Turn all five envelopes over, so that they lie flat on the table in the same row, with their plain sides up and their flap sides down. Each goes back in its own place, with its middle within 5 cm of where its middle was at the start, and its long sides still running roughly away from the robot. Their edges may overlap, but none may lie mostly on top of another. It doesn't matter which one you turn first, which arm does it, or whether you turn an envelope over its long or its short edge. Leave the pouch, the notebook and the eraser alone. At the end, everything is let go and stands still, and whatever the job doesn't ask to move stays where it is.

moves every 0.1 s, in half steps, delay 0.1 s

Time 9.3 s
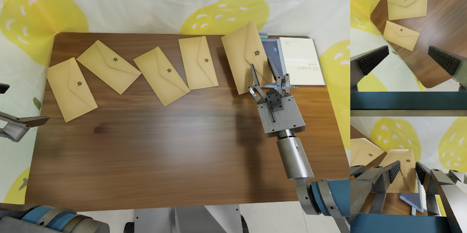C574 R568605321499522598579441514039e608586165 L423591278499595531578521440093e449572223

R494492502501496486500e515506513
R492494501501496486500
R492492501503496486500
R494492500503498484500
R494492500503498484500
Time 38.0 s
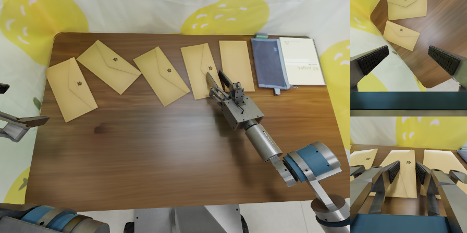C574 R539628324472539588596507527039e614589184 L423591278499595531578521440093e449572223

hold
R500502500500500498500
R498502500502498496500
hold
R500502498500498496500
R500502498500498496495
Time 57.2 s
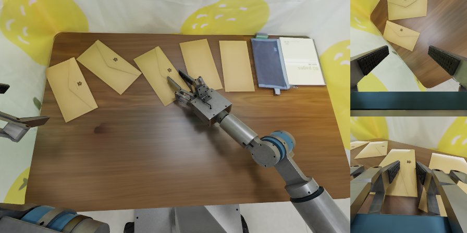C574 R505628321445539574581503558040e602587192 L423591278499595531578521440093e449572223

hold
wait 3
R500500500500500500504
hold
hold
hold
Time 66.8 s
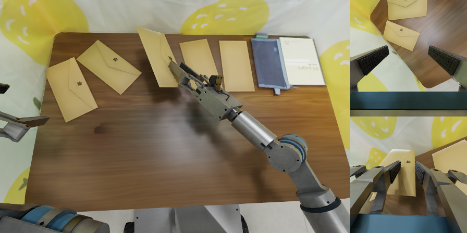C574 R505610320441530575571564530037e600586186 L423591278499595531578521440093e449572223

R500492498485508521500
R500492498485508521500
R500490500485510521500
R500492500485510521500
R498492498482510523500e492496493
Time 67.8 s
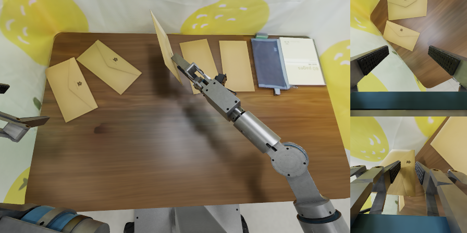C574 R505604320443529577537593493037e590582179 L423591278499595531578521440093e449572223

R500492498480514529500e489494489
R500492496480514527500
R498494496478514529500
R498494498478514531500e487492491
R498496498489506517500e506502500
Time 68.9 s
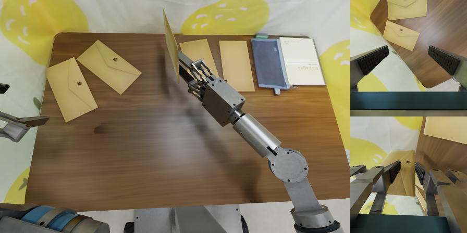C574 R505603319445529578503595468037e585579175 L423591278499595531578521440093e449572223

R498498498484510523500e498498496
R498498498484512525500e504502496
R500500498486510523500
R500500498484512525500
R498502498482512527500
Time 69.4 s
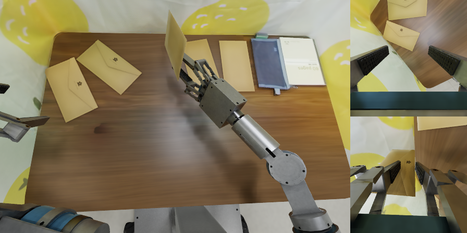C574 R505602319446528579478587455037e583578174 L423591278499595531578521440093e449572223

R498502498480510529500e504502500
R498502500480512533500e510506503
R500504500480512531500
R498502500478512535500
R496502500478512537500e498498500
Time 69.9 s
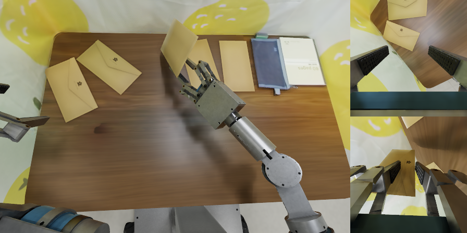C574 R505603319447527580449565444037e581577173 L423591278499595531578521440093e449572223

R496504500478512535500e506504502
R498506500480510531500
R498506500482508527500
R496508500482508525500
R496506502484508523500e512508507
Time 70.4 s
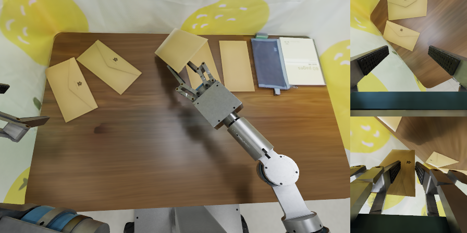C574 R503605318446527580428535439037e581576173 L423591278499595531578521440093e449572223

R498506502485506521500e515512509
R498508502487504521500
R496508502487506521500
R498508504487504519500
R496506504489502517500e515510515
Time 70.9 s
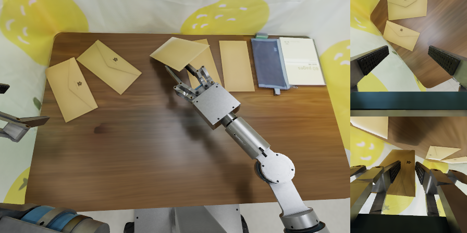C574 R503606319445527579420511440037e583578175 L423591278499595531578521440093e449572223

R498508506491502513500e523516518
R498508506493500510500
R498508504496498506500
R498508504
R498508502498498500507e533518522
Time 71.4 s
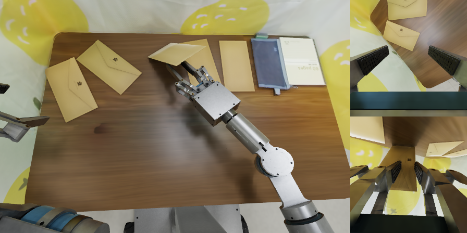C574 R502609320443527577420500440033e586580179 L423591278499595531578521440093e449572223

R498506502498496500500e540520525
R500504502
R500500502500500500507
hold
hold
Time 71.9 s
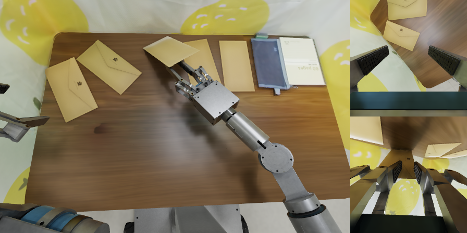C574 R502610321441528576421500439029e591583182 L423591278499595531578521440093e449572223

hold
hold
R494510494498496498514
R491518489494494496500
R483532481489492491500
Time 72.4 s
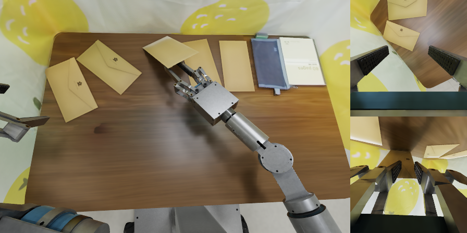C574 R501612319440530574422500437040e589582182 L423591278499595531578521440093e449572223

R476540474485490487492
R472542472485490485493e485494511
R474540472487490485500e499500520
R475534478489488483500
R471528480487490487500
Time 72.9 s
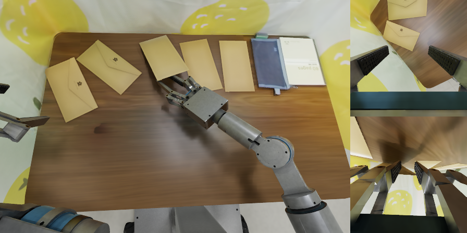C574 R494622313439547563429501430034e585580184 L423591278499595531578521440093e449572223

R473520480489492489505
R481518479493494491505e509506523
R492508463496496496505e530518498
R507506448
R509502449
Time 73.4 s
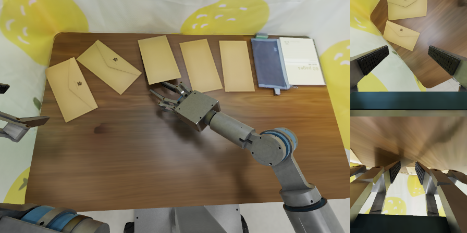C574 R490625305439554558432500427038e584580186 L423591278499595531578521440093e449572223

R509504452e530514468
R504504474e527514492
R502504494
hold
hold
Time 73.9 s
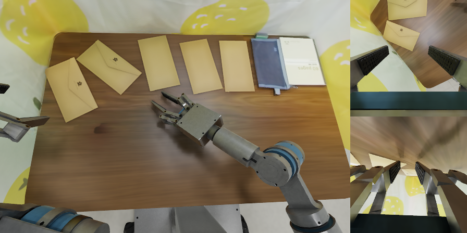C574 R491626298439555557432500427038e588582182 L423591278499595531578521440093e449572223

R501498512
R502494524
R505490542
R508488561500502500500e519508569
R509490573500504500505e523506582
R511494581502502498505
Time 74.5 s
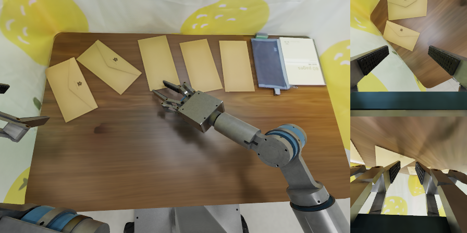C574 R493624311440555558431500428039e590582192 L423591278499595531578521440093e449572223

R507502571500500500505
R506504561
R505504542
R502502524
R501510512
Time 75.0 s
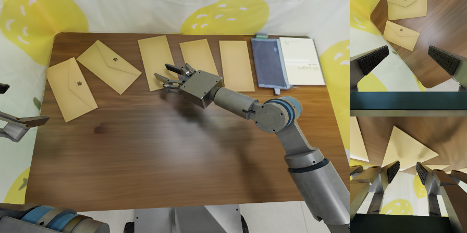C574 R494626323439555557431500427042e591581206 L423591278499595531578521440093e449572223

R502520502
R500520500
R500520500e515504509
R503512492e518508501
R509504487
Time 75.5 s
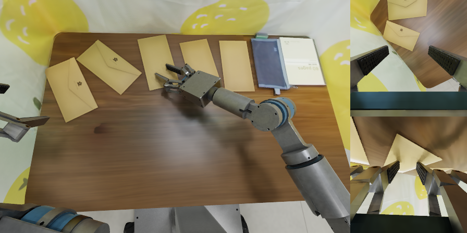C574 R494628325439554558431500428042e593582206 L423591278499595531578521440093e449572223

R512502471
R517502457500502498500
R517502457
R515504457
R512502473
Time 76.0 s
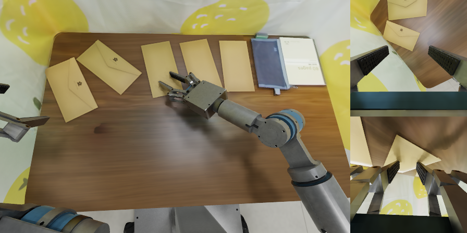C574 R498628315440554559430500429042e596584199 L423591278499595531578521440093e449572223

R507502484
R503492492
R500480496
R500468500
R500462500
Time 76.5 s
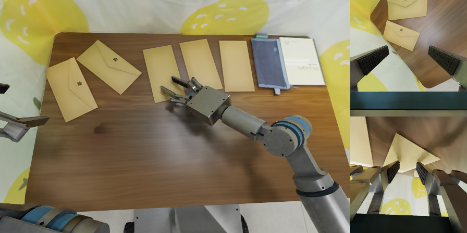C574 R499626312441555558430501428042e596585195 L423591278499595531578521440093e449572223

R500476500
R500496500
hold
hold
hold
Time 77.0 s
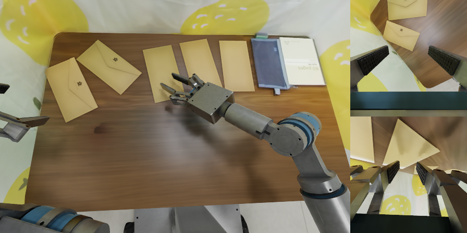C574 R499622313441555559430501428042e596585193 L423591278499595531578521440093e449573222

hold
R512494495500502502508 L504502504502500498500
R525490490500504502508 L505504508504498498500
R547484483500510500511 L513506515510496497493
R564480476500512500508 L521508523514496495493e496524464
R574482471500514500511 L528514530519494491486e495532448
R582482469500516500508e496492416 L530518536523492491491
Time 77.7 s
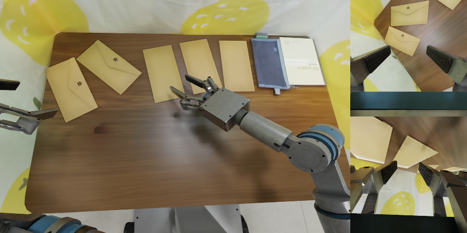C574 R512617308445554564424500435057e598585183 L427593284502591542581524446082e451577215

R582488467500516500511e492486411 L535522540525488490484
R580494465500518502508 L539524543527484486490e516536403
R580500467500516500511 L539528541525480486484e509534390
R580504469500516500508 L537532541525480486490
R570506473500514500511e502480434 L537536541525476486484
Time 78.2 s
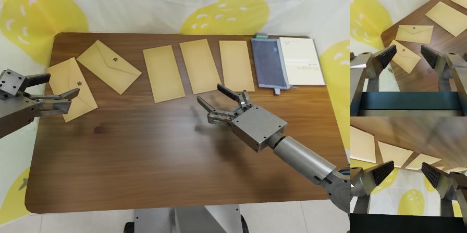C574 R534616299455554571415500447071e600583164 L437598297503577564591524467056e456584191

R562508476500512500508e498478442 L535540540525470486490e522506379
R541506483500508500511 L535540542525466486485e499502388
R523504489500504500508 L536548538525464488490
R512502497500502500506 L537550541527460488489
R504502498 L537550541527456488495e497496462
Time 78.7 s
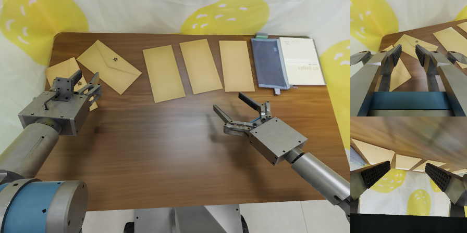C574 R544617296460554574412500453083e601580154 L446609309487559580599513507034e462584167

Re490496495 L534546538522460493500e490502499
Re490496495 L530542538522462497500
L526530532518470499500
L520522525514476499500e491506549
L511512519510484501500e477508543
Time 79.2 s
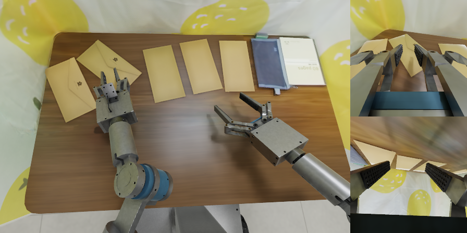C574 R544617296460554574412500453084e601579154 L454620317464546581591500541031e462584168

L507510511504494502500
L500512504
L500516500e465508516
L500514500e457510521
L496510502
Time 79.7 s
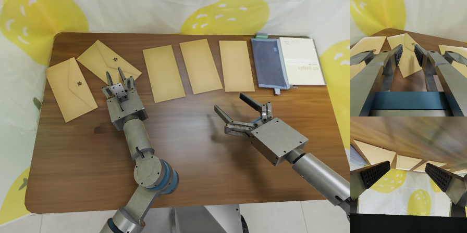C574 R544617296460554574412500453084e600579154 L454623318461544581590500544031e457585175

L498504500
Le490502505
Le492502505
hold
hold
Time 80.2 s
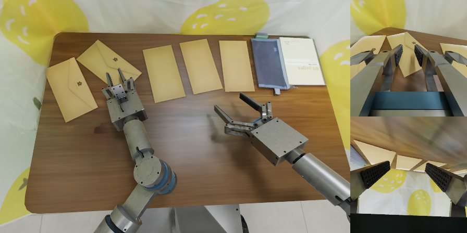C574 R544617296460554574412500453084e600579154 L454624318461544581590500544031e453586176

hold
L502508498
L504518494
L502518496e469504516
L500518500e460506523
L496516502
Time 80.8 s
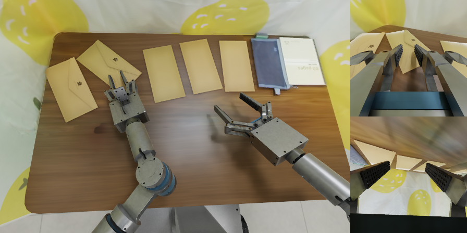C574 R544617296460554574412500453084e600579154 L455628318461544581590500544031e450587178

L500514500
L500506498502504500500
L498502496500510500500e452506499
L495504488500520502500e421506483
L493502486500528500500
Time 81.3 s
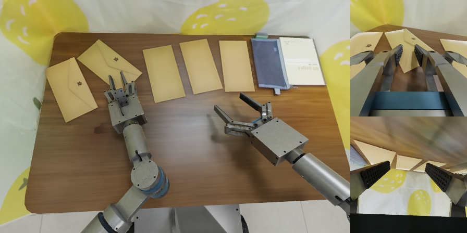C574 R544617296460554574412500453084e600579154 L455628317468543585593500536031e440587177

L497502486500532500500
L493504486500530500500
L495502486500530500500
L493500486500532500500
L491504485498530500500
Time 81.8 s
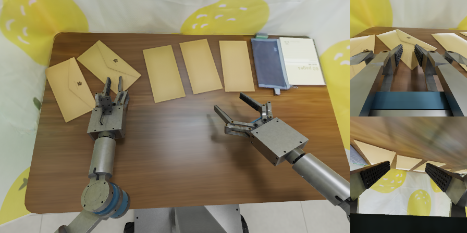C574 R544617296460554574412500453084e600579154 L454628314494542590600500507031e418585168

L491504487498526500500
L497500492500518500500
L498500496500510500500
L496492498
L498484498
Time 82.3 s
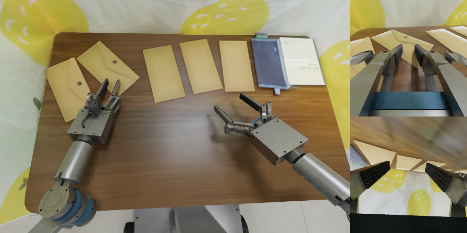C574 R544617296460554574412500453084e600579154 L453628312507543590600500492031e404581166

L500478500
L500474500
L500486500
hold
hold
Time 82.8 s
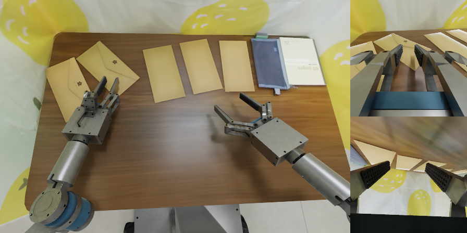C574 R544617296460554574412500453084e600579154 L453624312507543590600500492031e403581166

hold
L502502502500494500515
L506502506500486500515
L509504511500472500526
L513506515500462502519
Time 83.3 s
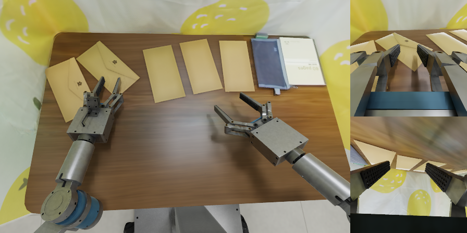C574 R544617296460554574412500453084e600579154 L453625313496543590600501504051e412583168

L517504513500464502514
L517504509500468500505
L512504507500476500500
L508500505502486500500
L502506502500492500500
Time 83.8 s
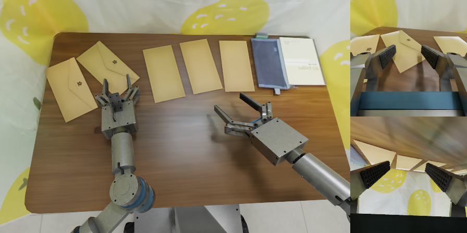C574 R544617296460554574412500453084e600579154 L456627315473543586595501530064e433588174

L502510500
L502512500
L500514500
L500514500
L500512500
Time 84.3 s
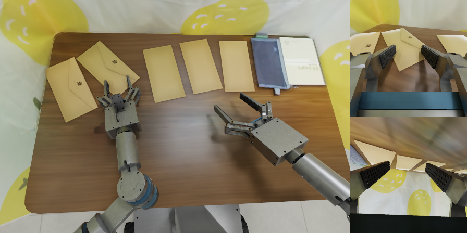C574 R544617296460554574412500453084e600579154 L456629315472543586595501531064e434588175

L500508498500504500500
L500504496500510500500
L501506492500518500500e447496482
L501504490500524500500
L499504488500524500500
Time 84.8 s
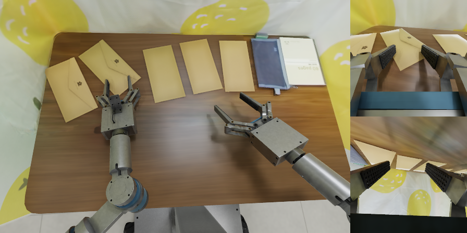C574 R544617296460554574412500453084e600579154 L457629315483542589598500519064e426587173

L497506486498524500500
L499504488498526500500
L499504488500526500500
L499504488500524500500
L499502490500522500500
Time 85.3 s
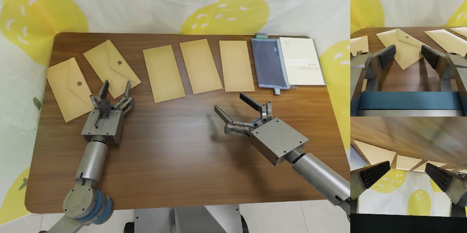C574 R544617296460554574412500453084e600579154 L457629312504542591600500495064e409583168

L499504492498516502500
L498504496498508502500
L498494498
L500486498
L500480498
